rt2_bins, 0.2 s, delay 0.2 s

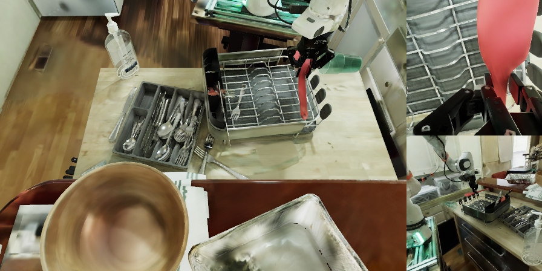R 508 197 182, 11 5 -99, -15 99 3, 23. Camera 1134 62 818, -45 -14 -88, -29 96 -1

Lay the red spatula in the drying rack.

0 128 110 119 128 129 139 254
